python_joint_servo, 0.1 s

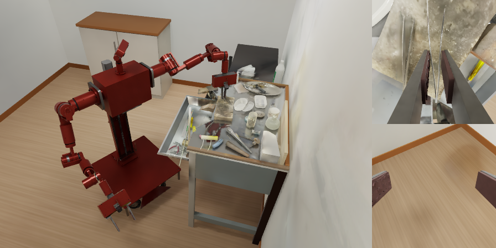R joints 112 -78 -84 -78 16 53 -10, 611 -405 -232, 75 0 -66, 0 -100 1, 94. L joints -53 18 35 -105 -108 94 -7, 419 558 67, 11 -5 -99, -40 -92 0, 12. Torso joints 560. Base. Head 47 37. Camera 1384 -648 1142, -56 50 -66, 66 75 0
right.servo_j([1.962, -1.369, -1.473, -1.359, 0.278, 0.928, -0.174])
right.gripper.move(0.094)
left.servo_j([-0.920, 0.318, 0.607, -1.839, -1.885, 1.645, -0.123])
left.gripper.move(0.012)
torso.move(0.560)
base.move(0.000, 0.000, 0.000)
head.move(0.820, 0.645)

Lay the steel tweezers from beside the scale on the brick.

left.servo_j([-0.904, 0.307, 0.611, -1.863, -1.865, 1.628, -0.131])
left.gripper.move(0.000)
head.move(0.818, 0.645)
